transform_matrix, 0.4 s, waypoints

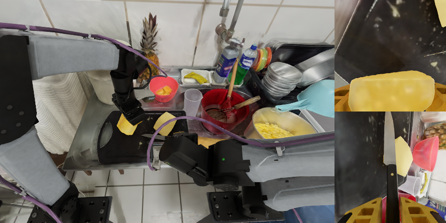R 178 -58 87, 78 20 -59, 59 6 80, 16. L 284 107 94, 3 1 -100, -80 -60 -3, 62. Camera -80 7 532, 66 -6 -75, -5 -100 4
right matrix: -0.195 0.592 0.782 0.178 0.978 0.061 0.197 -0.058 0.069 0.803 -0.592 0.087; gripper: 0.016
left matrix: 0.601 -0.798 0.035 0.284 -0.799 -0.601 0.012 0.107 0.011 -0.035 -0.999 0.094; gripper: 0.062

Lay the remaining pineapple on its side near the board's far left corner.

right matrix: -0.241 0.826 0.510 0.175 0.916 0.021 0.400 -0.028 0.320 0.563 -0.762 0.081; gripper: 0.012
left matrix: 0.468 -0.869 -0.159 0.289 -0.828 -0.494 0.266 0.151 -0.310 0.007 -0.951 0.078; gripper: 0.058
